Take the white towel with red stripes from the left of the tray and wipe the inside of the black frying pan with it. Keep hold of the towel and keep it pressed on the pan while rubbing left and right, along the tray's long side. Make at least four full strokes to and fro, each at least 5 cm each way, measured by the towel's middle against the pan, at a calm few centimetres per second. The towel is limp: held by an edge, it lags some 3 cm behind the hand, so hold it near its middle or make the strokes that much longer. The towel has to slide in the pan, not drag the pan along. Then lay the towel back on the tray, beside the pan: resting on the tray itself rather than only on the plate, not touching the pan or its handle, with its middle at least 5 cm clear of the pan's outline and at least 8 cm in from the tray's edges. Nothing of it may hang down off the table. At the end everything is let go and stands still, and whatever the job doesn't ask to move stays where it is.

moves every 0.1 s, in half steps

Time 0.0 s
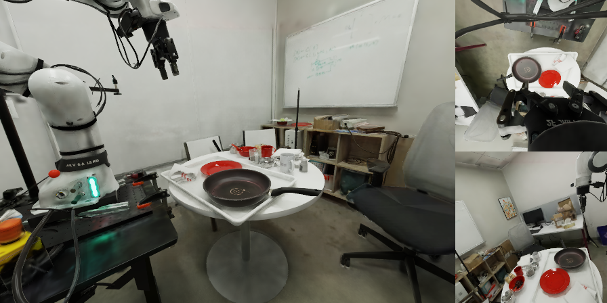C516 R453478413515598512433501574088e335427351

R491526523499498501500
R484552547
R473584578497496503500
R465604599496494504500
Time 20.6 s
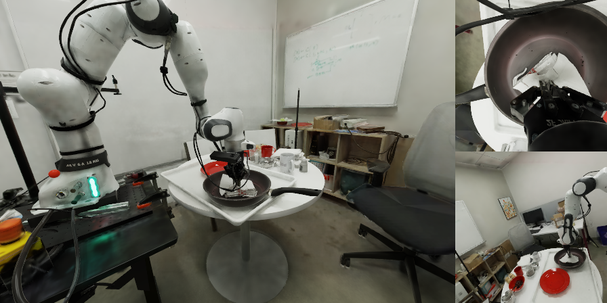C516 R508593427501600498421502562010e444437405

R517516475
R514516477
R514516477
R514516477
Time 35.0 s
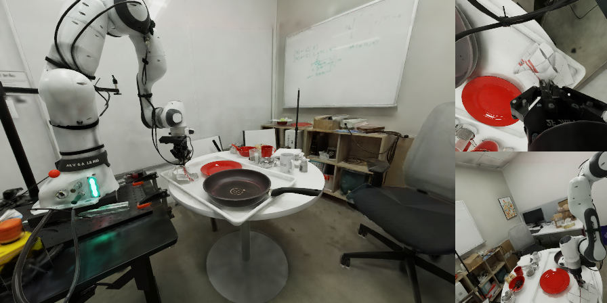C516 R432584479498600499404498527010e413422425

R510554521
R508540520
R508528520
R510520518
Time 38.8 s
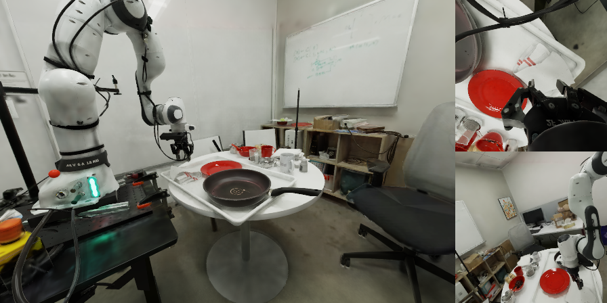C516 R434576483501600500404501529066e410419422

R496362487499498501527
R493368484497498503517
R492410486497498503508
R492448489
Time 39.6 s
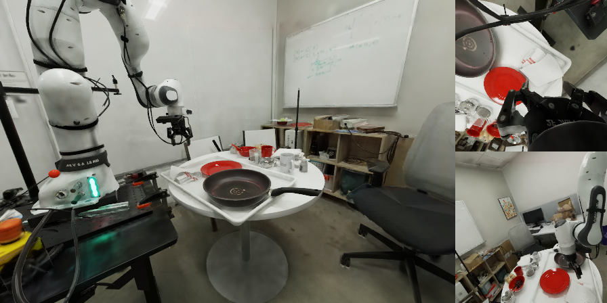C516 R434557481501600500404501529088e398409408

R499500504
R500500506
R500500506
R501500507
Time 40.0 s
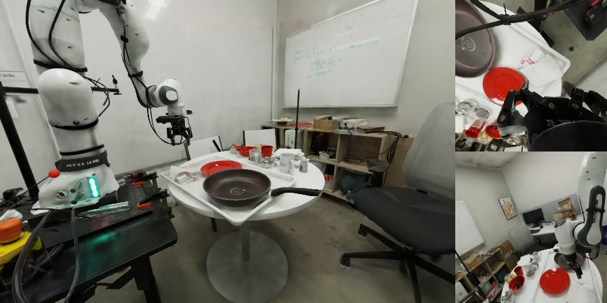C516 R433557481500600499404500529088e398409408

R503500506
R503500506
R501502504
hold
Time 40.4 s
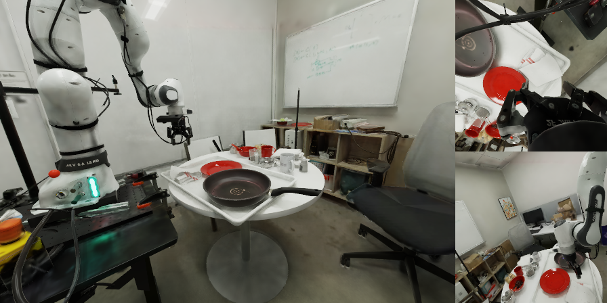C516 R434556481500600500404500529088e398409408

hold
hold
hold
hold
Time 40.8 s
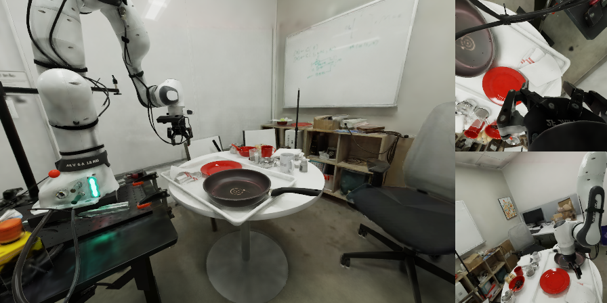C516 R433557481500600499404500529088e399409408

hold
hold
hold
hold
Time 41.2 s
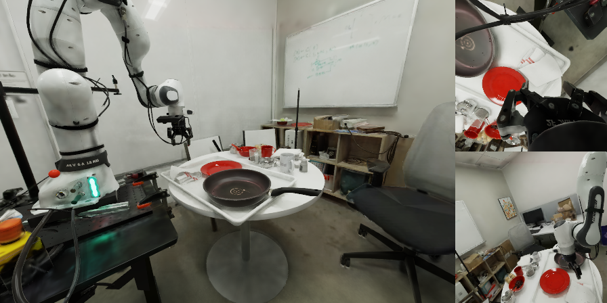C516 R434557481500600499404500529088e399409408

hold
hold
hold
hold
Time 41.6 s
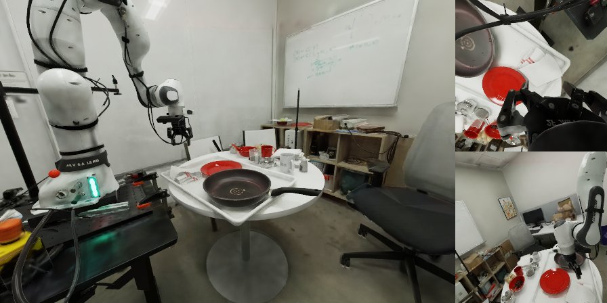C516 R434557481500600499404500529088e399409408

hold
hold
hold
hold
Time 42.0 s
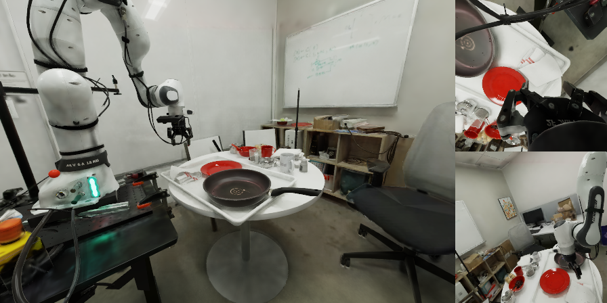C516 R434557481500600499404500529088e399409408

done
